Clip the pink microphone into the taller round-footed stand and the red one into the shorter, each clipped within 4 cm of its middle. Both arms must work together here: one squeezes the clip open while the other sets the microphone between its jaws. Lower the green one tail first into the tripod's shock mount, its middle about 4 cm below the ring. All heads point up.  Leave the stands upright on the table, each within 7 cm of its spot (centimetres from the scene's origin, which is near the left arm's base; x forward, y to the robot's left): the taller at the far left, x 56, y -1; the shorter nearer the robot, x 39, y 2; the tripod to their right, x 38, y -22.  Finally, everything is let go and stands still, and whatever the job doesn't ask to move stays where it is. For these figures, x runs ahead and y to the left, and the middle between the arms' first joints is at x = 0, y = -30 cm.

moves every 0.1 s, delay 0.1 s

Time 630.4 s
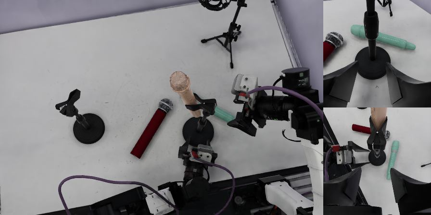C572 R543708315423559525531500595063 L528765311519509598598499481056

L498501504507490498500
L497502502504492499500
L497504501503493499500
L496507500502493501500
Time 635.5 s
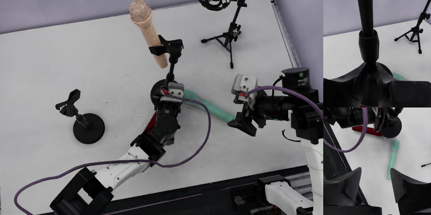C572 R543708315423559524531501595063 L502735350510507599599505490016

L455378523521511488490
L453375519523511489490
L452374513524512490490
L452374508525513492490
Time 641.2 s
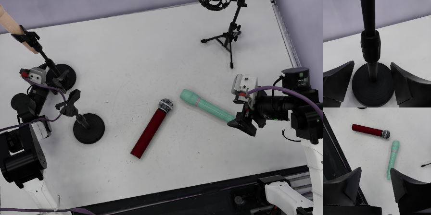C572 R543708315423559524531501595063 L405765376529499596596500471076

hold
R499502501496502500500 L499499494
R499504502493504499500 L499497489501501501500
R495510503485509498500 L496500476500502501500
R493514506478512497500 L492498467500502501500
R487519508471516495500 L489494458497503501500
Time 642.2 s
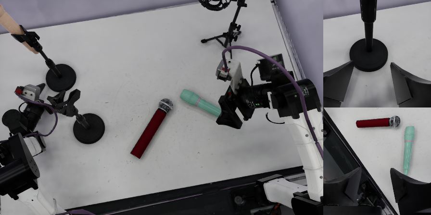C572 R538718318432572512548531582063 L402769358533510594594493467076

R478521511473528486500 L509476452483509500500
R477523511475529484500 L512483450482508500500
R476523513477531483500 L514486447482507499500
R474524514481532482500 L516486444483507500500
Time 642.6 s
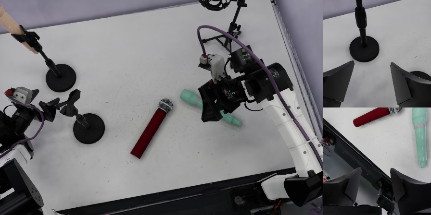C572 R530726320445584503569543559063 L403757346539521590592492462076

R474526514483533481500 L518484443484506500500
R473527514486534481500 L522482441485507501500
R472527515489535481500 L526481439486507502500
R471528516492536480500 L533478439488509502500
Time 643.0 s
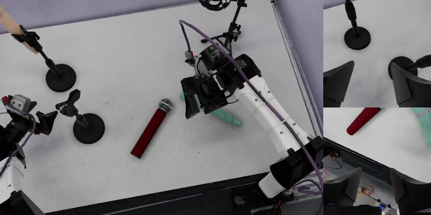C572 R522735322462592499588537530063 L405749332541532586591492460076

R470529516495536480500 L538475440490509501500
R469530517498537481500 L543463447494510501500
R470531516501537481500 L545451454498510500500
R470531517504538482500 L540440472503508500500
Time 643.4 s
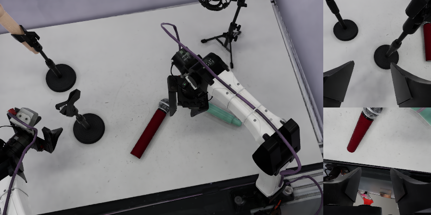C572 R512745325480598499598520501063 L414740317544540581589493455076

R469531518507538482500 L534433487508507500500
R469532517510537484500 L528447496508506499500
R470532516512536485500 L520462499505505498500
R474529512512530487500 L514478498502503497500
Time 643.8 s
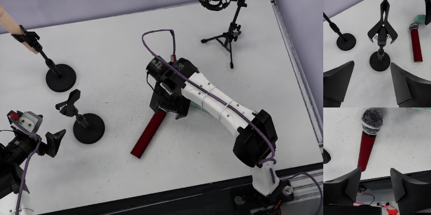C572 R501756327496600506596505471063 L421723313546535582587502451076

R477524512513526489500 L510485498501503497500
R484516509510517492500 L509489497500503497500
R491510506508511494500 L508489497500503498500
R497504505506507495500 L508489497500503498500
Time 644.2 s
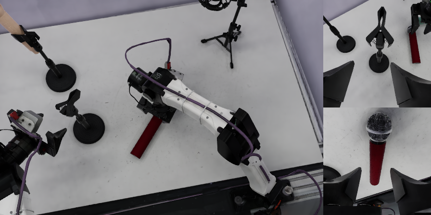C572 R493764328507599513588500453063 L422722314547534582587502450076

R501501505505504496500 L508489498501503498500
R502500504504503496500 L507492498501502498500
R502500503504502496500 L506496498
R503500503503502496500 L504497498
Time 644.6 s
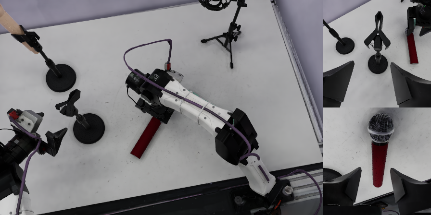C572 R492765329508599514586501450063 L424719313548533581586501449076

R503500503503501496500 L502498498
R502500502503501496500 L501498499
R502500500502500497500
R503500499
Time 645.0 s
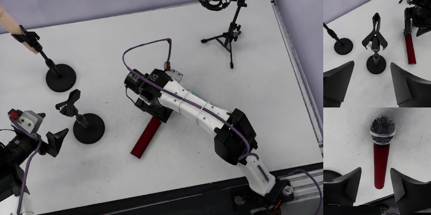C572 R491765330509598518586501449063 L425719313549532581586500448076

R504500498
R504500499
R503500499
R502500499
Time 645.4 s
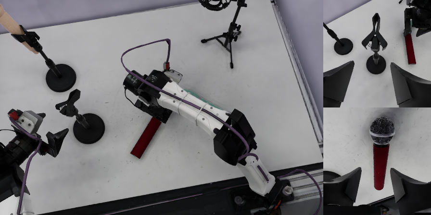C572 R491765330510598519586501449063 L425719313549532581586500448076

hold
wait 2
R498504503500500502500 L499500508500499501500
R496508505501500503500 L500498515501497501500
R496518507502499503500 L508499525501497500500
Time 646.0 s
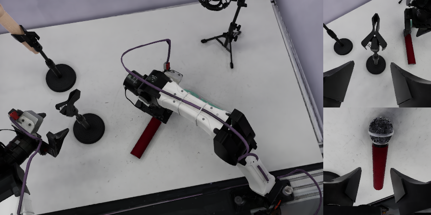C572 R492765330511598518586500449063 L425719313550532581585500448076

R497529506502499503500 L512500533500497500500
R501537505 L513503531499498500500
R504538506501499502500 L510506526499498500500
R504529506 L502503517500497501500
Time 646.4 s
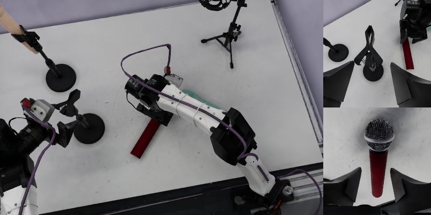C572 R493774329512598517586498449063 L432720320553533578583498445076

R503520506501499502500 L498499510501497501500
R501511504 L495498507501497501495
R500506502 L494499505501498501495
R501505501 L494499505501498502492
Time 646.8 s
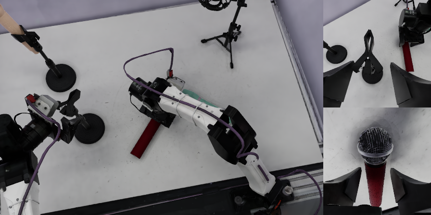C572 R494779330512598517586498448063 L434720322553533578583497445073

R502504500 L495499505501498502495
R501502501 L495499505
L495499505
L496499504
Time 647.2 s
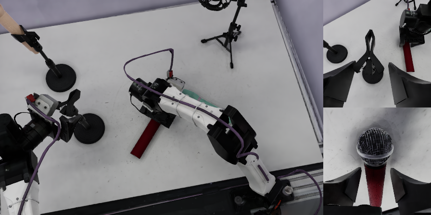C572 R495780330512598517586498449063 L433720323552533579584497446067

L497498503
R500498501500499501493 L499499501501500501495
R498496501500499501493 L500499500501500500495
R498496500500500501490 L499501497500500500474
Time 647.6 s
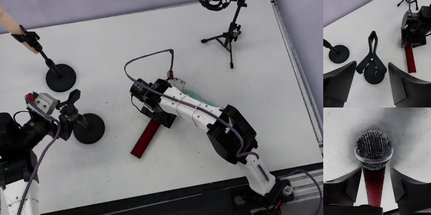C572 R495782330512598517586498450060 L432720323551533579584498446064

R498496500500500501495 L498502495500501500477
R498496500500500501460 L497503493499500500460
R498496500500500501460 L497503492499501500460
R498496500500500501460 L498503491499501500460
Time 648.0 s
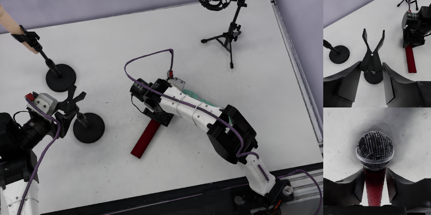C572 R495782330512598517586498450041 L432720323551533580584499446034

R497497500500500501461 L498504491499501500475
R498497500500500501461 L499503492499501500475
R499497499500500501461 L499503492499501499475
R501490498499500500490 L500493493502501500490
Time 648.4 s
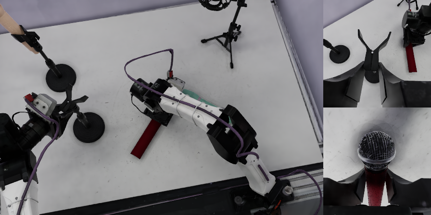C572 R495782330512598517586498450039 L432720323551533579584499446026

R502483497 L502483493504502500490
R500469498500499501490 L503468493505504501490
R497458500501498502490 L504453492507505501490
R482450508505492509490 L491445498509505503490
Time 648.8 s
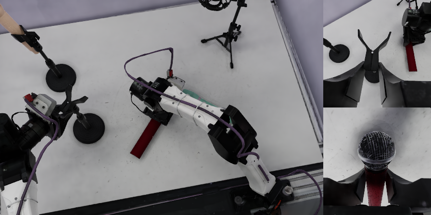C572 R495778330511598517587499450039 L432719322551534579584497446026

R469448514508487515490 L478442506513505505490
R460449518512479518490 L461458514514505506490
R454449520515474520490 L452475518514506506490
R450449522519471521490 L464493514512506504490
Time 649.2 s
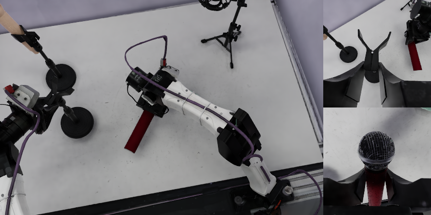C572 R487764335497597524591513460039 L422709325549533581586501448026

R448446524521469521490 L479502509511506503490
R448443525524469521490 L498501503511508502490
R446440525527468521490 L508500500512509502490
R448440523529469520490 L510501498510509501490
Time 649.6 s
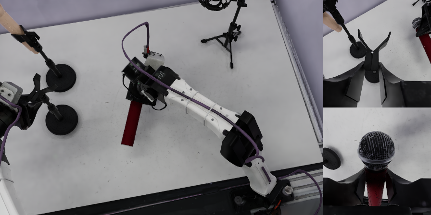C572 R476753341473590535594533489039 L411715329545535582587502451026

R448438521531469519490 L510501498509508501490
R448434520533470519490 L509499496507506500490
R448429520535471519490 L508499496505505499490
R449428518537472519490 L507503495503504498490
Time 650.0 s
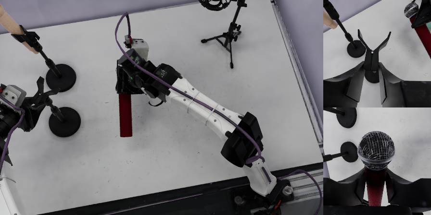C572 R466741347452576543588543522039 L412720329547534581587501450026

R450428516538473518490 L506507494500503498490
R451429515540475517490 L506506494500503498490
R452427513541476517490 L506506494500503498490
R452427512543477518490 L506505494500503498490
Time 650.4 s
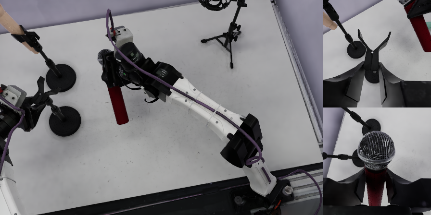C572 R456727352433556549574540554039 L412720329547534581586501449026

R453430510543478517490 L506505494500503498490
R454433508544480517490 L506506494500503498490
R455434505544482517490 L506505494500503498490
R454442501543483517490 L506505494500503498490
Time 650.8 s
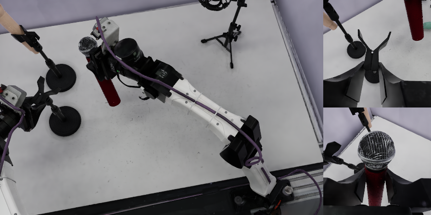C572 R447711355419531550557524579039 L412720329547533581586502449026

R454450497542484516490 L506505494
R452459489540485516490 L505505496
R451463483538485517490 L504505497498501498490
R453472476531485516490 L503505497498500498490
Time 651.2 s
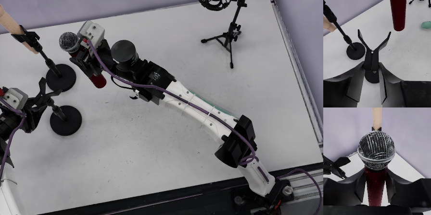C572 R437701355410508543543500590039 L413720328549532581585503447026

R455479472526486515490 L502505498498500498490
R465489477518489512490 L501505498498500498490
R472496482512492509490 L501505499497500498490
R481494489508495508490 L501505499497500498490
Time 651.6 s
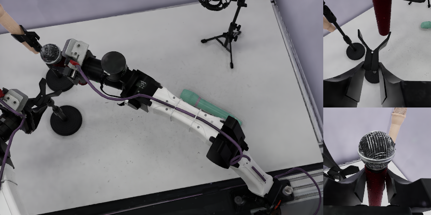C572 R426700348405495532532485594039 L413720327549531581585503447026

R487492495506497507490 L500504499497499498490
R490490497506498508490 L500504499497499498490
R491488497505498508490 L500504499497499498490
R491490497505498507490 L500504499498500498490
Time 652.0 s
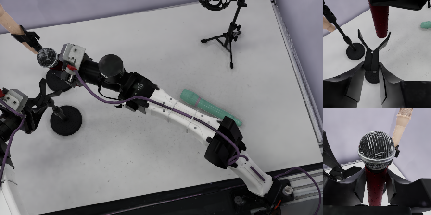C572 R424700347405494530531484594039 L413720327549531581585503447026

R491492497505498507490 L500504499498500498490
R491492497504498506490 L500504499
R493492497503498505490 L500504499
R496491497503499504490 L500503500
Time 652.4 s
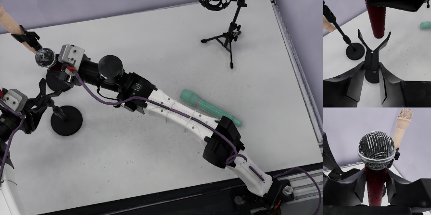C572 R423700347405491529530483594039 L413720327550531581585503447026

R499490498502500504490 L500503500
R502491500501500503490 L500502500
R502495501 L500502500
R502499501 L500502500
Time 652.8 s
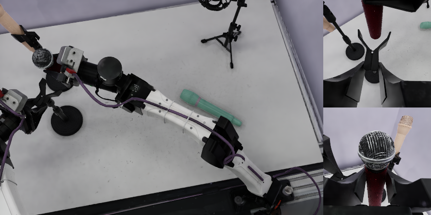C572 R421698346405487527529481594039 L413720327550531581585503447026

R502501501 L500502500
R502501501 L500502500
R502501501 L500502500
R502501501 L500502500
R502501501 L500502500
R502501501 L500502500
R502501501 L500502500
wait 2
R501499499501503501490
R500497498502505503490
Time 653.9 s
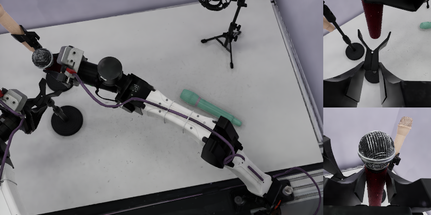C572 R421698346405486527529481594039 L413720327550531581585502447026

R498500491502507504490
R496495484504509506490
R492489475504506506490
R489483471504503506490
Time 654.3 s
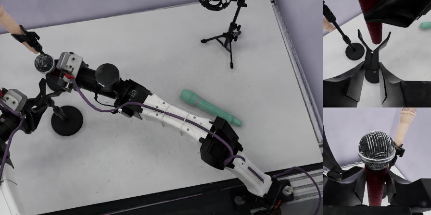C572 R420707345406490532534483592039 L413720327550531581585502447026

R490477475504502506490
R488480470504498505490
R488480470504496505490 L502501501
R488481469503495505490 L502501502
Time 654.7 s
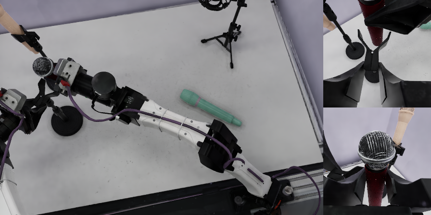C572 R420707344408489539540481590039 L413720327549531581585501448026

R488481469503494505490 L503500502
R492482478503495504490 L504500503
R498482491502498504490 L504500503500501501514
R501482498502499504490 L504500503500501501505
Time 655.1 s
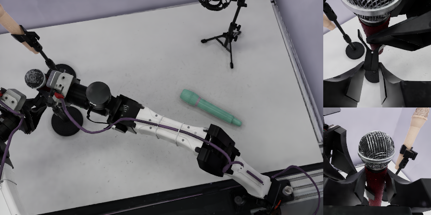C572 R415706336406488533535481592039 L412720327549531581585501448026

R502483499502500504490 L504500503500501501510
R502484499502500504490 L501498503
R501485499502500504490 L501496502502500502510
R502486500502500504490 L501493502503501503510
